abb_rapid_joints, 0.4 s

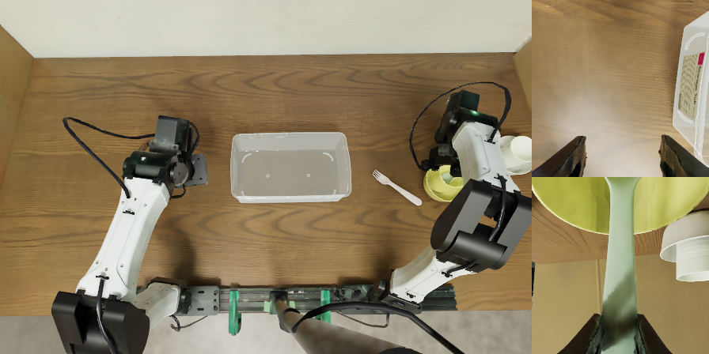R joints -20 108 81 -56 48 -97, 305 -498 153, -19 -72 -67, 96 -27 1, 20. L joints -9 78 64 -56 0 -14, 297 208 172, 33 -4 -94, 10 -99 8, 45. Camera 33 30 922, 32 0 -95, -1 -100 0
T_ROB_R: MoveAbsJ [-20.2,108.0,81.2,-56.5,47.8,-97.4], vmax, fine, tool0;
T_ROB_R: g_MoveTo 19.5;
T_ROB_L: MoveAbsJ [-9.1,78.0,64.0,-55.5,0.1,-14.1], vmax, fine, tool0;
T_ROB_L: g_MoveTo 45.5;

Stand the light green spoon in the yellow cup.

T_ROB_R: MoveAbsJ [-19.7,109.0,80.3,-56.2,47.4,-97.3], vmax, fine, tool0;
T_ROB_R: g_MoveTo 0.0;
T_ROB_L: g_MoveTo 45.9;
